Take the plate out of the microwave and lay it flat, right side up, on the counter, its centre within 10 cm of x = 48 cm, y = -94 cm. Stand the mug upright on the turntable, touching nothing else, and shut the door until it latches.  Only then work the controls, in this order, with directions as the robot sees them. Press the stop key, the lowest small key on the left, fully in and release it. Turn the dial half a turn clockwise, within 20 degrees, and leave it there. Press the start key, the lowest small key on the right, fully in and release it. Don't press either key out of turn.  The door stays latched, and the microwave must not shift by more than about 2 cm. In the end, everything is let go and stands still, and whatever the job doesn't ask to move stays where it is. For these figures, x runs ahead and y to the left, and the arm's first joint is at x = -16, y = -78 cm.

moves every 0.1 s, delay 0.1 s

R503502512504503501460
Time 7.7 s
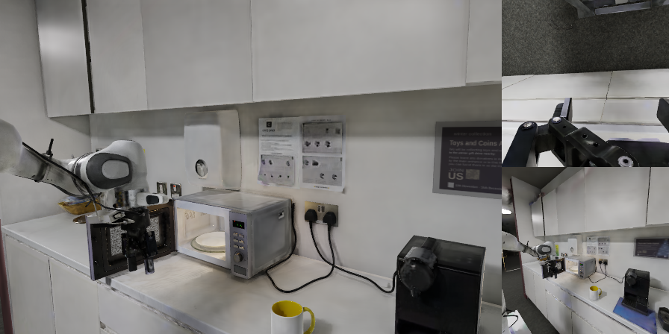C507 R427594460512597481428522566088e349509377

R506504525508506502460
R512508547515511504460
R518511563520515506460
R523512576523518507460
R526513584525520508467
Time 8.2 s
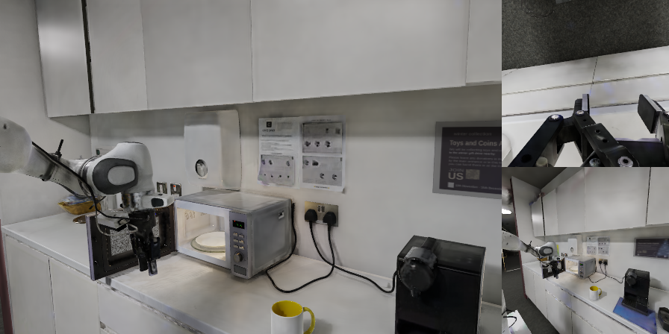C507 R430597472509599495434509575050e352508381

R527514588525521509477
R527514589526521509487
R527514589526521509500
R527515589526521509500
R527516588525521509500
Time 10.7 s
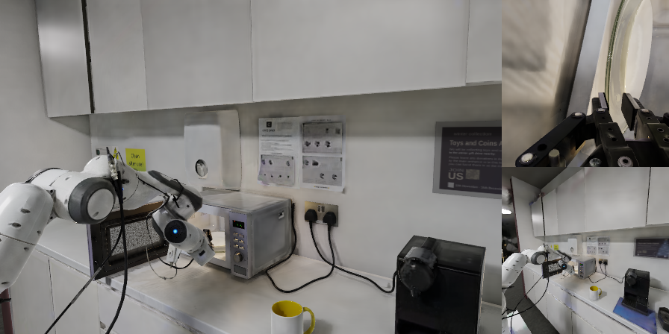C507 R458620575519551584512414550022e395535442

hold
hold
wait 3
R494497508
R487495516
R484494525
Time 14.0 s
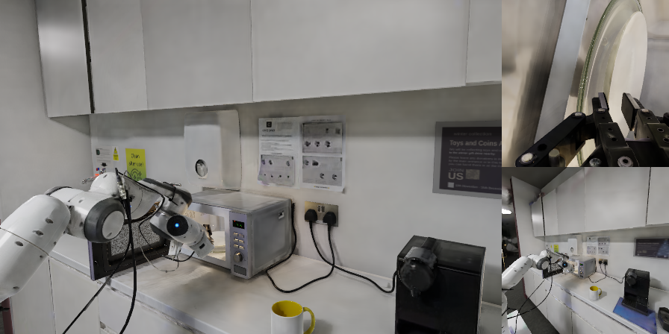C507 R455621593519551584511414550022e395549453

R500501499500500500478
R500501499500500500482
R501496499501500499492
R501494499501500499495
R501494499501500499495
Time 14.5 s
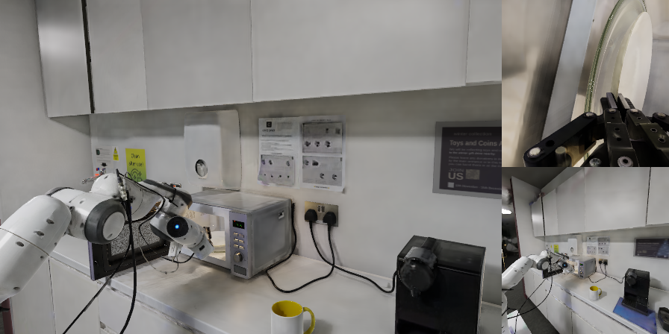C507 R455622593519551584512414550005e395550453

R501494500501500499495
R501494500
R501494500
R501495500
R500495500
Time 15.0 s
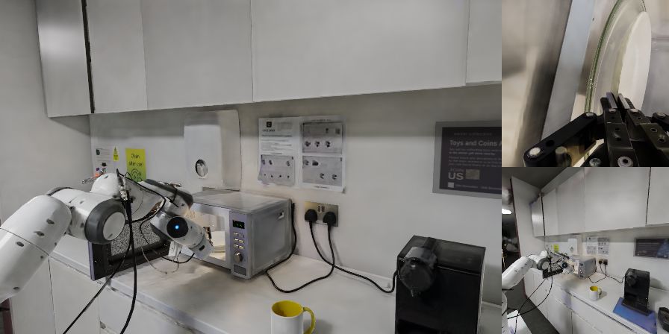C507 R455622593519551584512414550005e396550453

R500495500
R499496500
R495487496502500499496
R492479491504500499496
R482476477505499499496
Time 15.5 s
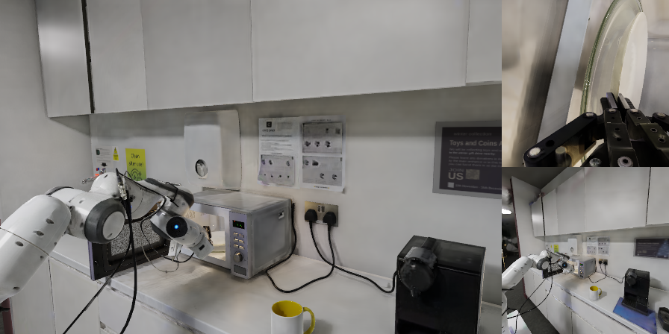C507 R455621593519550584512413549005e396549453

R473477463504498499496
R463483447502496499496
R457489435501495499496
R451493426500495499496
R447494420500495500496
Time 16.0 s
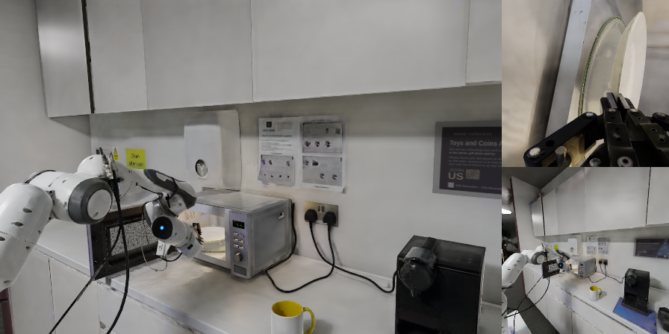C507 R445614582519546587510411545005e390535444

R447494413500495500496
R450493409501495500496
R466493404502497500496
R481494400
R505496401
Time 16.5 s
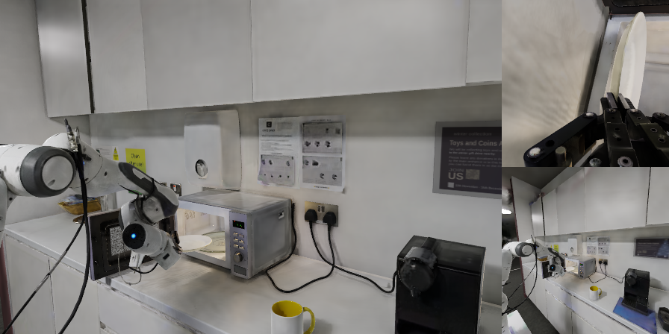C507 R430614556516548586508412548005e380517426

R522497405503501501496
R534499410503501501496
R538500415504502503496
R539501420504502504496
R538502423504503505496
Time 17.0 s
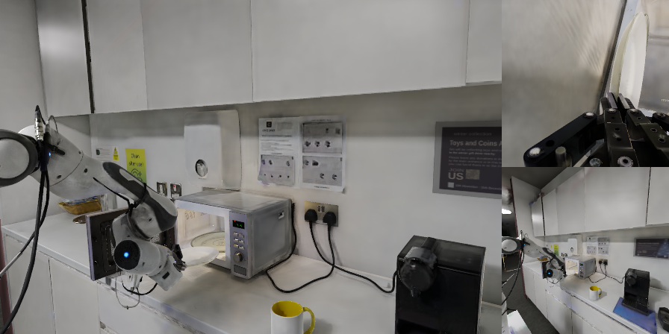C507 R442616524520548586506412548005e374510409

R541504428503504505496
R543505432503506505496
R548508438503508505496
R552511443503510505496
R555514447503512505496
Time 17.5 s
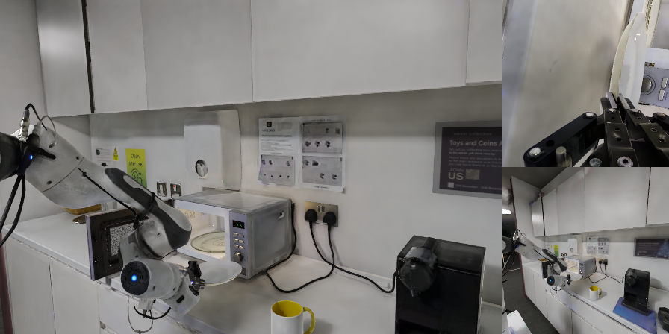C507 R460619500527548584509412547005e375508402

R559518450503512505496
R559521454502512505496
R561522458502511504496
R547527472500508504496
R533531484500504504496
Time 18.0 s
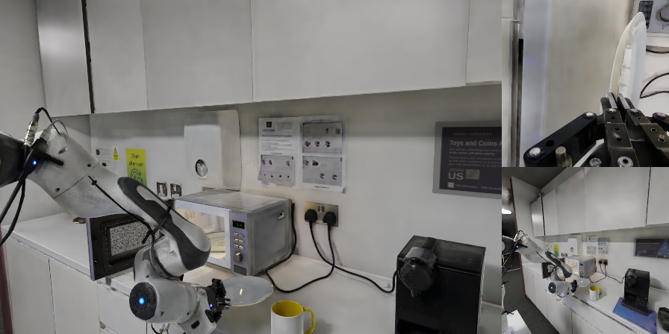C507 R481623479541547578519412544005e381510402

R518532496499501504496
R510530502500500504496
R507520502
R506511502
R506504502
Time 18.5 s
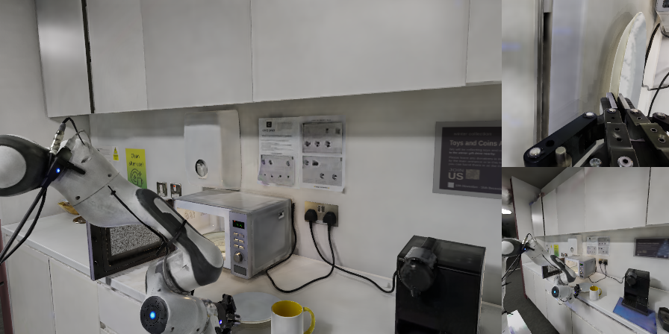C507 R488633475542551575524414545005e389513407

R505503500
R504503500
R504503500
R503503500
R501502500
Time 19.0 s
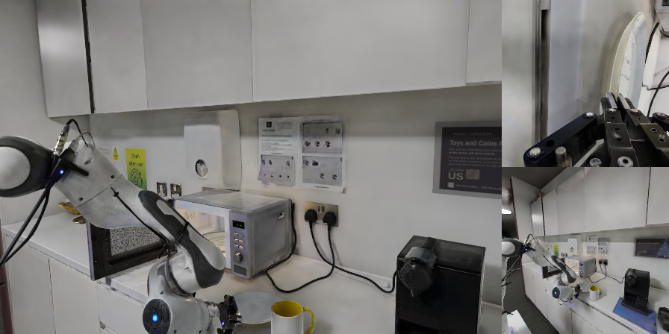C507 R489634475542550576524413544005e391514408

hold
hold
R498501500
R498501500
R498501500
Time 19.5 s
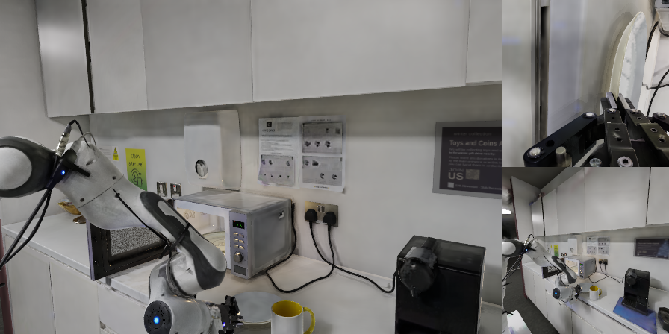C507 R490634475542550576524413544005e391514408

R498501500
hold
hold
hold
hold
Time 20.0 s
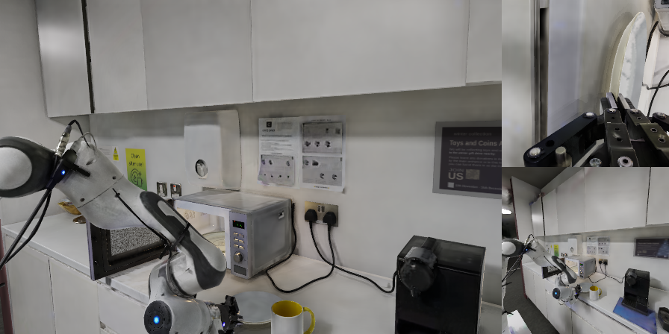C507 R490634476542550576525413543005e391514408

hold
R499500499499500500514
R499499499499500500506
R499498499499500500514
R499497499499500500505
R495494492499500500507
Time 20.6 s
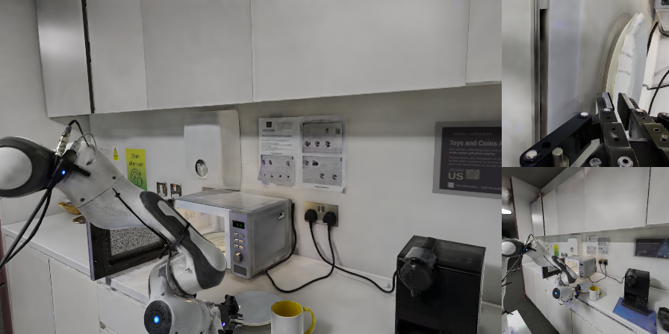C507 R490634476542550576525413543017e391514408

R491494484
R485483474505503504500
R479473467510506508500
R480464463518509514540
R481458463525512518540
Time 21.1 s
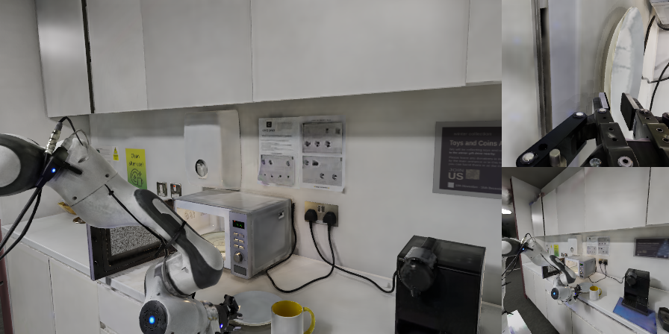C507 R489631471542549576531413539022e388512405

R493464464528512522540
R502473466529511525540
R511482469529509527540
R518489471528509528537
R522494472527508529528
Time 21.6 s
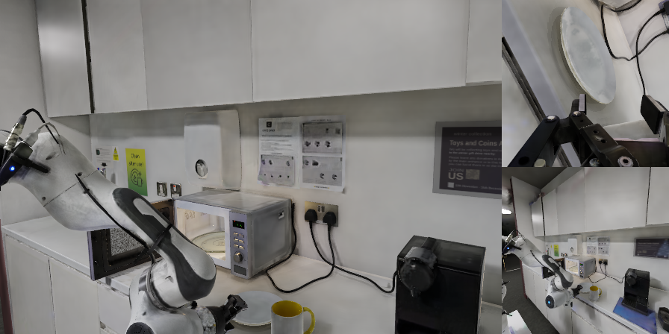C507 R490620458543535583559420503065e384510396

R526497473527508529518
R530498474527508529509
R532499474527508529500
R533499474527508529500
R533499474527507529500
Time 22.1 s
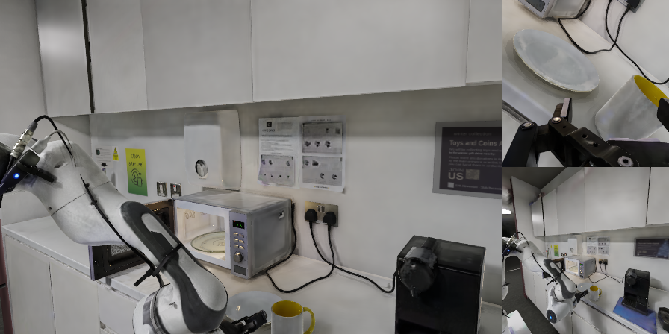C507 R499617448544521588582451471088e392512396

R533498474526507528500
R532498475525507526500
R527498480521506521500
R523498484517505516500
R516499490511504510500
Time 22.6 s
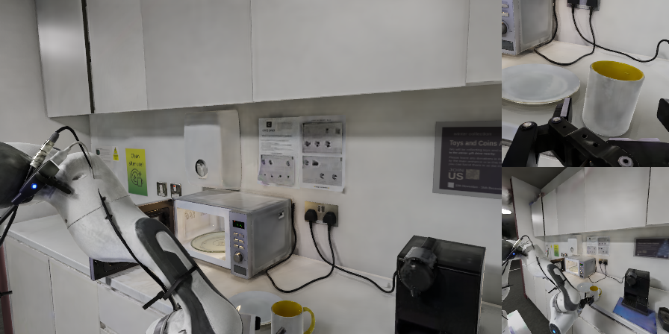C507 R509616440546511588589490455088e401516397

R511498494507503505500
R508498497505502502500
R506497497504501500500
R505497497504501500500
R505498497504501500500
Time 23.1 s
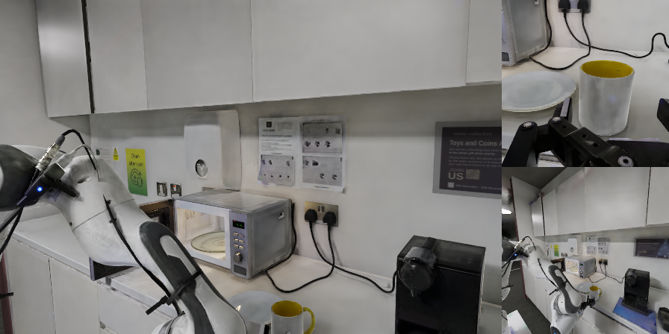C507 R511616438547509588588499453088e404518397

R505499497503501500500
R504500499
R502500500
hold
hold
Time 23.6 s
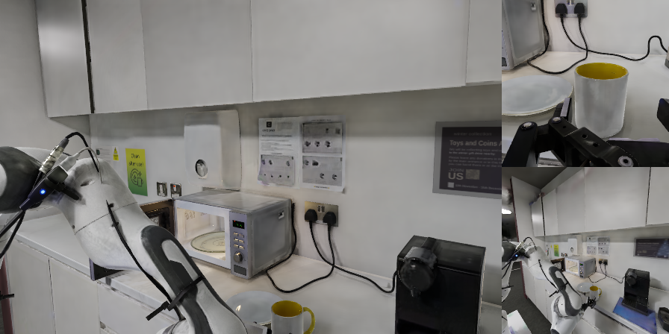C507 R512616437548507588588500452088e405519397

hold
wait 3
R505502509502501498500
R510504519505500497500
R516506530505500496500
R520510535503499496500
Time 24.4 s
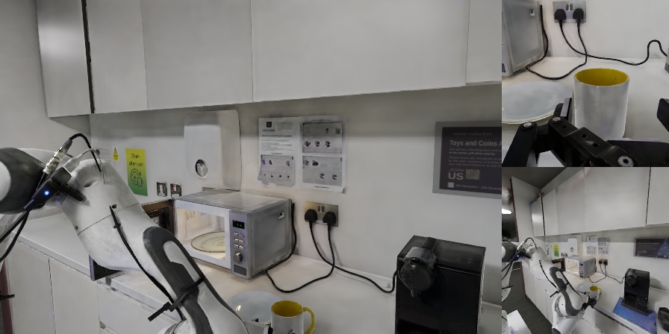C507 R514615440549503587587502451088e406519398

R521510535501499496500
R520508534499499497500
R517506528498500497500
R515506523497500497500
R513506519496501498500
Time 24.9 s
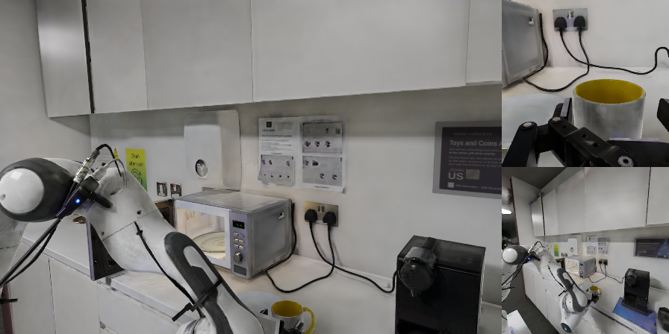C507 R519616451548498588588503452088e411524402

R512507518496501498500
R509507518496501499500
R506507518496500499500
R504508513496500499500
R503507508496501499500
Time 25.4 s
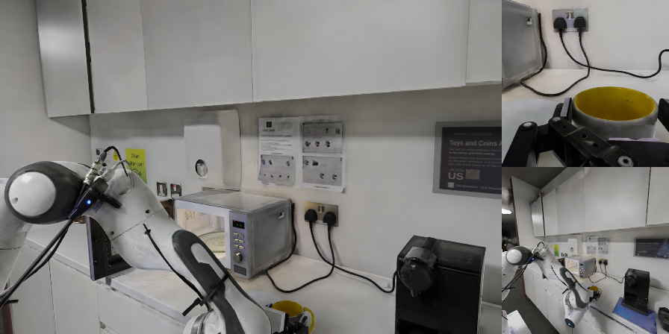C507 R523615458548497588588502453088e413525404

R503507504496501499500
R502507503496501499500
R502507503496501499500
R502507503496501499500
R501506503497501499500
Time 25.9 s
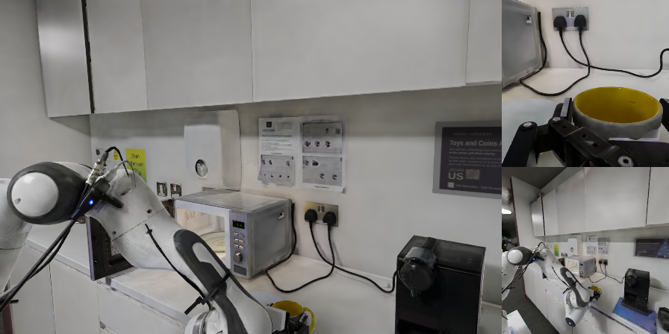C507 R523616459548498588588502452088e413526405

R500504502
R500502500
hold
R500500498
R500499498
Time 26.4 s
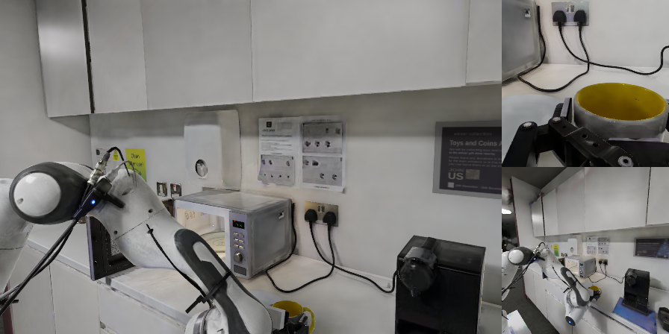C507 R523617460548500588588500452088e413526405

hold
hold
hold
hold
R499499500500500500460
R499499500500500500460
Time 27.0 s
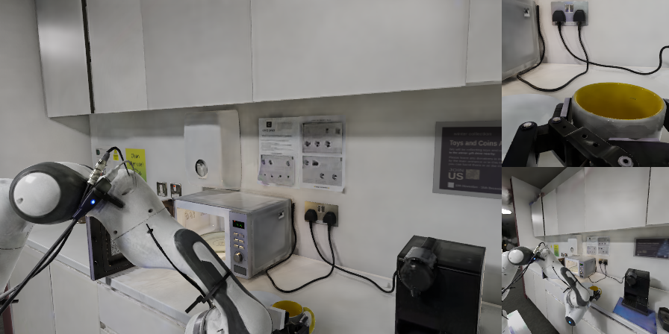C507 R524617460549500587587500451087e413526405

R500499500500500500460
R500499500500500500460
R500499500500500500460
R500499500500500500460
R500499500
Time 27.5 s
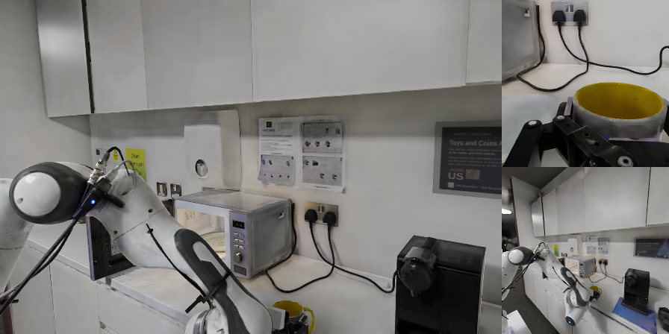C507 R524617460548500587587500452083e413526405

R500499500
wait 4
R499487500500499500490
R499476500
R495459504500497500490
R491443509501495500490
R474447527501492501490
R459457543501491502490
R445473556501491502490
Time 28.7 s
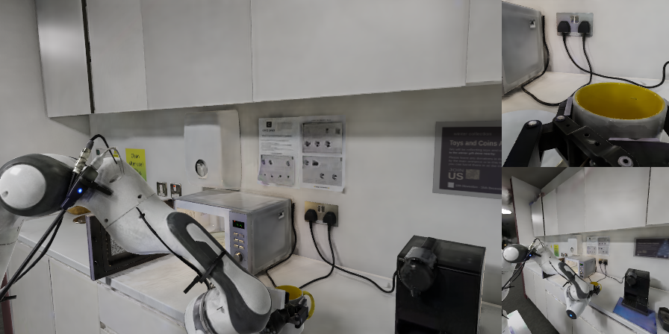C507 R523606464546499589589497454083e407521404

R436485563501490503490
R434490563501491503490
R437489560501492501490
R440487558501493500490
R441486557501493499490
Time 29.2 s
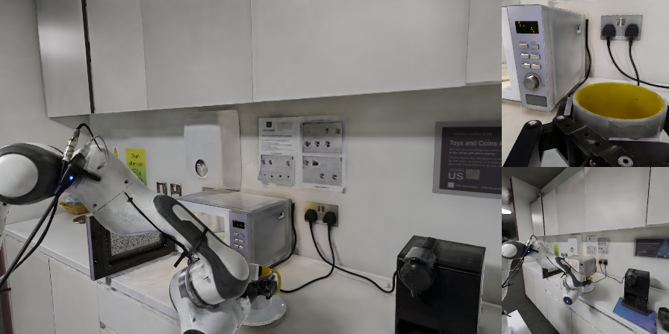C507 R502603488534501594594500466083e398517407

R442486557501494499490
R442486557501494499490
R443486557502494499490
R443486558502494499490
R446487558501494498490
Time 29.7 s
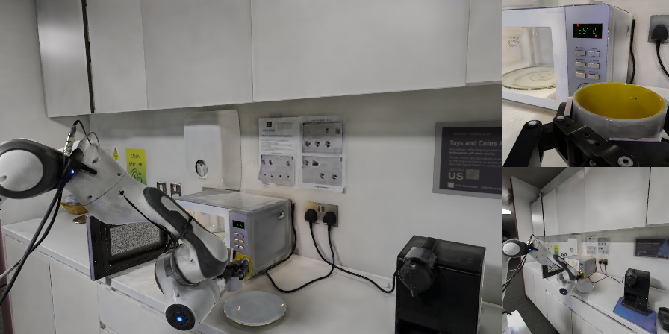C507 R481602512525501597597501475083e391515411

R447488559501495498490
R450488561501495498490
R453488564502496498490
R456488566502496499490
R459491569502497499490
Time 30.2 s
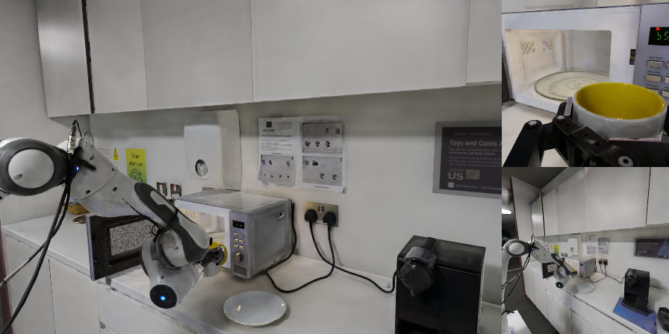C507 R461601533518501598598501482083e387515415

R461494571501497499490
R463496573
R467497569501498499490
R471497565
R480497552502499499490
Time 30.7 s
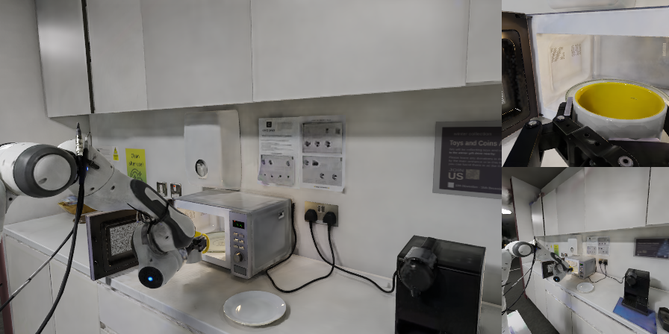C507 R441600559513501599599501487083e385518424

R488497541
R497497526
R503496516
R506495509
R505493507
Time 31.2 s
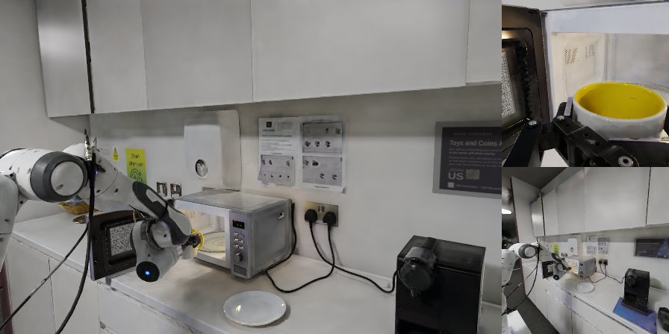C507 R435601570511500599599501489083e386521429

R505493506
R504493506
R503494505
R502497503
R502499502
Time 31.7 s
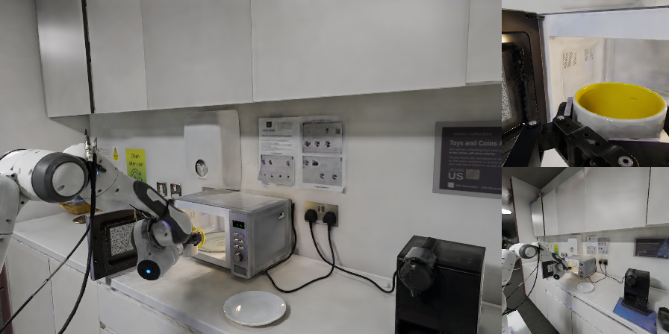C507 R436599571512499599599500488083e387521430

hold
hold
hold
hold
hold
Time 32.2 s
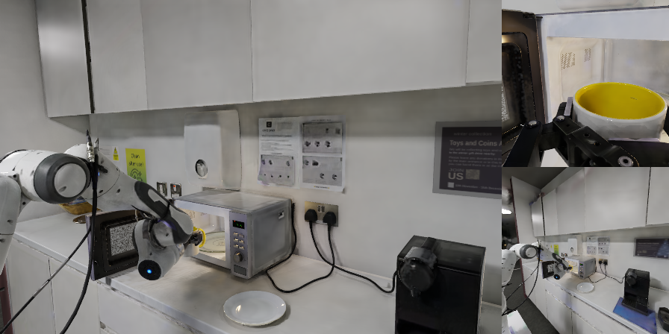C507 R437599571512499599599500488083e387522430

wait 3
R505499509
R511499518500502500490
R521500534500503500490
R528502548500504500490
R532505558499505500490
R534507563499505500490
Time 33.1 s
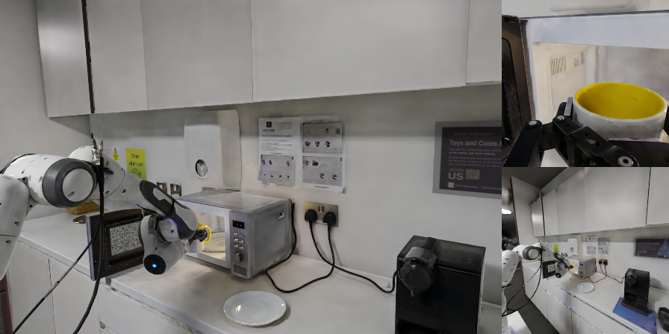C507 R442597579516499599599500484083e390526434

R533508563499505500490
R533507562500505499490
R531509556500505499490
R528511552500504499490
R520516541500503499490e513551529
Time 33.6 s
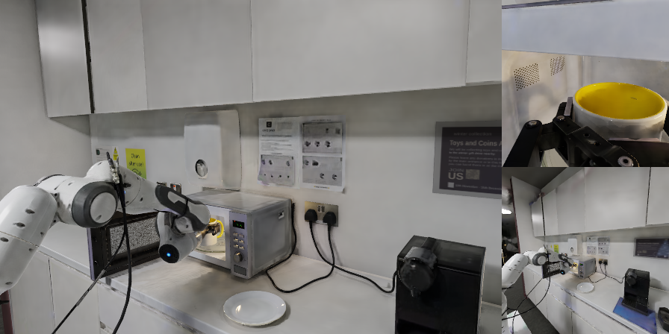C507 R453598597522500598598501478083e395540446

R513519531e511543522
R507520522
R505518516
R503512511
R501506508
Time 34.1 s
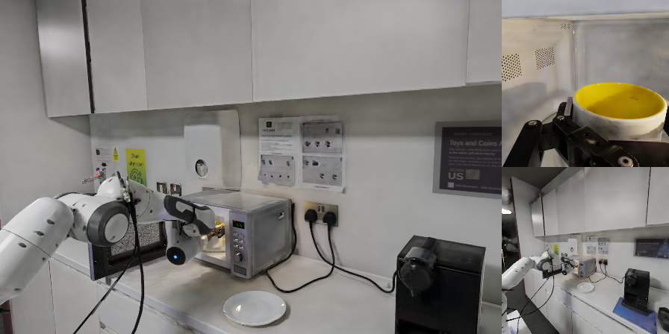C507 R458604606524500597597501476083e399552453

R500504505
R498504504
R498504503
R497503503
R498503502
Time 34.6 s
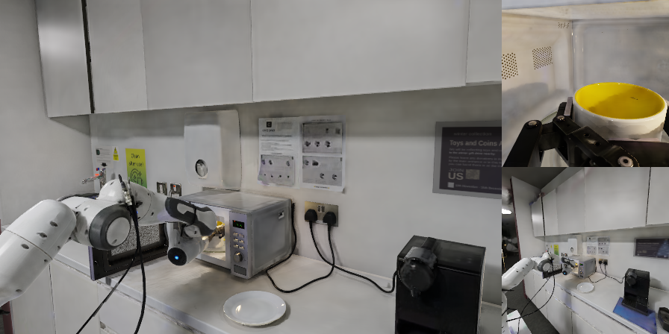C507 R458605607524499597597501476083e399554454

R498503501
R498503501
R498503500
R498503500
R498503500
R498503500
R498503500
R499503500
R499503500
R500503499
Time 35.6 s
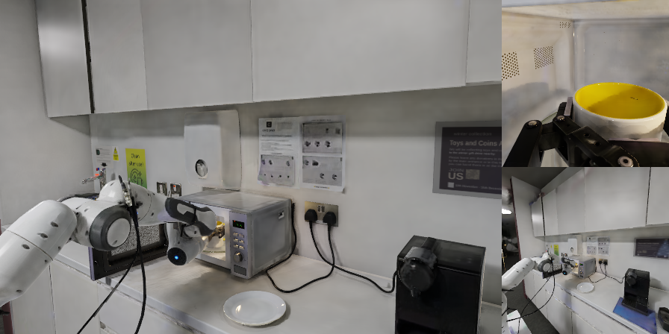C507 R458605607524499597597500476083e399555454

R500503499
R500503499
R500503499
R500503499
R500503499
R500503499499500500514
R500503499499500500506
R500503499499500500506
hold
R502496499
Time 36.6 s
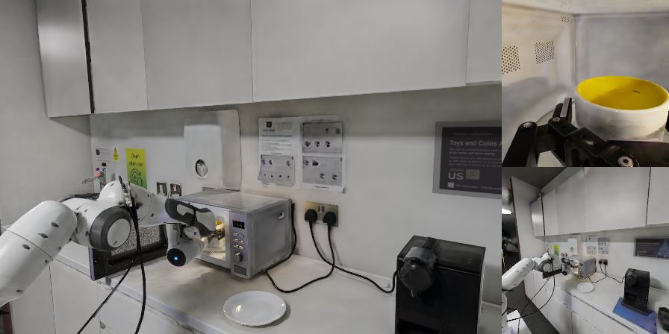C507 R457606607524500597597500476088e399555455

R503492499
R502491500
R501492500
R500494499
R500497499
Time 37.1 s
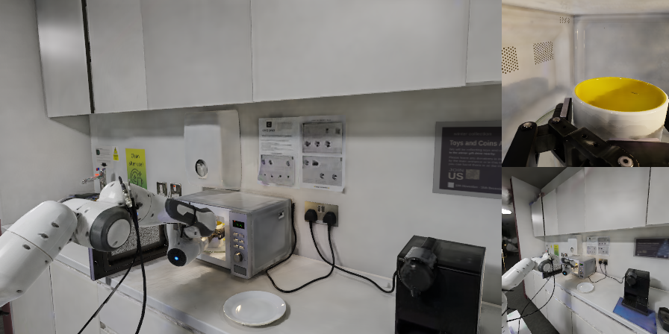C507 R458606608524500597597500476088e399555455

R497497492
R495497486
R492497475
R491496465
R488494450
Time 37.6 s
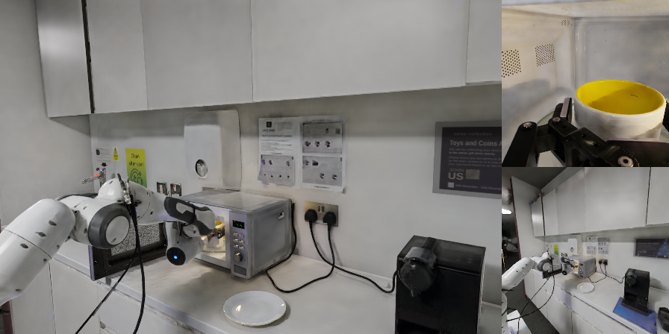C507 R457605606524500597597500476088e399552453

R485493438500499500500e498441456
R479492425498496500500e495435447
R474491416496493499500
R469491415495490499500
R465491417496489500500
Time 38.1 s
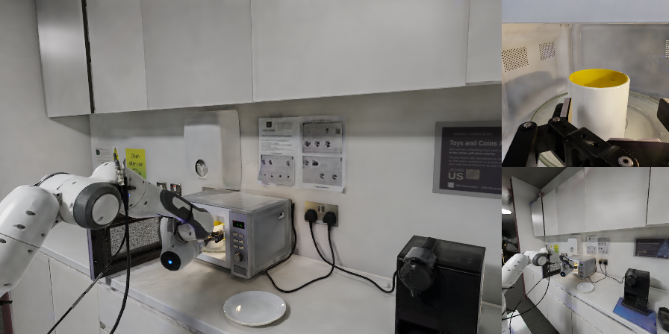C507 R456603587522503597598500478088e398536441

R466492431497490501500
R468494445498491501500
R473496464499493501500
R478497479500495501500
R483498489501496501500
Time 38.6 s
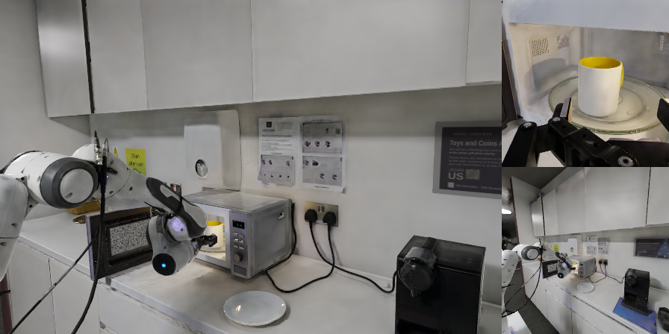C507 R451601568515508599599499485088e393523428

R486499495502496501500
R489499497502496500500
R491499497502497500500
R493498497
R496498497
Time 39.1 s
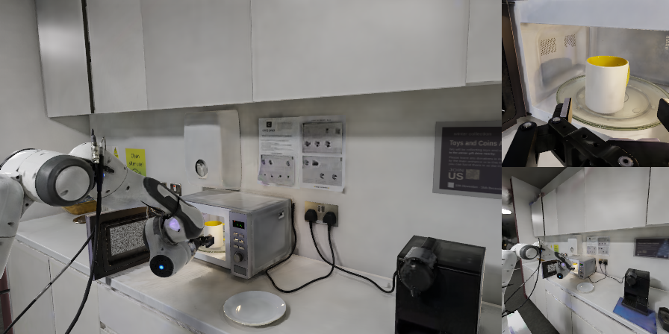C507 R448601566513507599599500487088e392522427

R497497498
R499498499
hold
hold
hold
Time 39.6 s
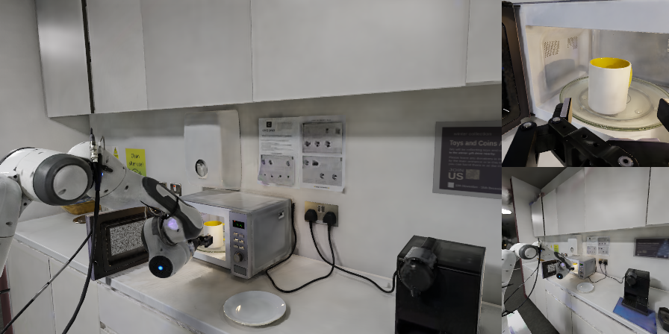C507 R447601565512507599599500488088e391521426

hold
R491494500496496497460
R480487499492492494460
R464475497485486489460
R453465494480482485460
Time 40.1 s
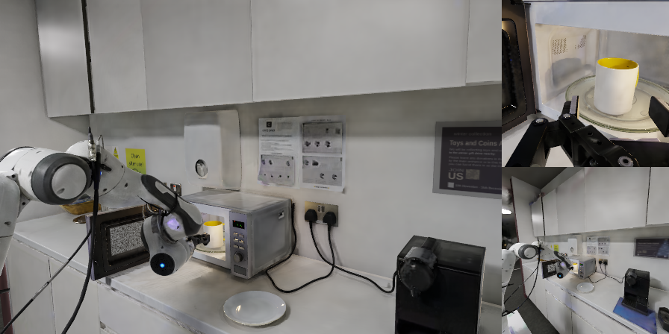C507 R443600565506510599600496494070e390520424

R446457492477480482460
R444454491476480481460
R446457490477482481460
R448462489478484482465
R451468489479486482475
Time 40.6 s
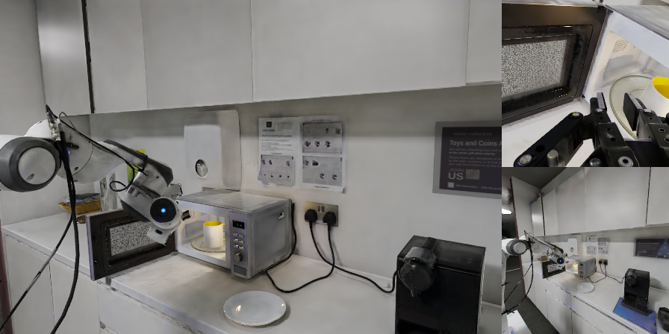C507 R424586563484535592595478525026e379513417

R453470490479487483485
R452471491480489482495
R451469492480490482500
R445467492479490481500
R442465492478489480500
